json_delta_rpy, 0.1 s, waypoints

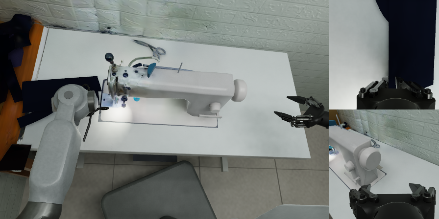R 291 -453 198, 75 31 -59, 36 -93 -4, 89. L 591 158 14, 34 -9 -94, 91 -22 35, 17. Camera 211 144 865, 28 -27 -92, -39 -91 15

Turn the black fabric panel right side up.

{"left": {"position": {"x": -1.0, "y": 0.9, "z": -2.6}, "rotation": {"roll": -0.1, "pitch": 0.0, "yaw": 0.3}, "grip": 0.15}}
